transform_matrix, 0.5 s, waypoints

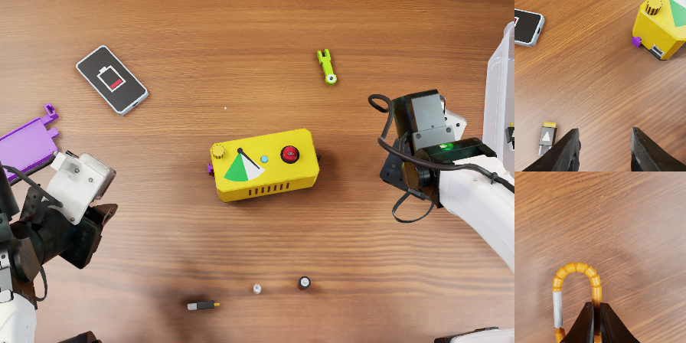R 299 -227 44, 30 -17 -94, -47 -88 1, 5. L 223 234 152, 54 -35 -76, -54 -84 0, 30. Camera 19 35 906, 31 -2 -95, -1 -100 1
right matrix: 0.829 -0.470 0.303 0.299 -0.438 -0.883 -0.170 -0.227 0.347 0.008 -0.938 0.044; gripper: 0.005
left matrix: 0.640 -0.544 0.543 0.223 -0.414 -0.839 -0.352 0.234 0.647 0.001 -0.763 0.152; gripper: 0.030

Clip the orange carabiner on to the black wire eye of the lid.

right matrix: 0.940 -0.010 0.340 0.335 -0.003 -1.000 -0.023 -0.142 0.340 0.020 -0.940 0.060; gripper: 0.000
left matrix: 0.640 -0.544 0.543 0.223 -0.414 -0.839 -0.352 0.234 0.647 0.000 -0.762 0.152
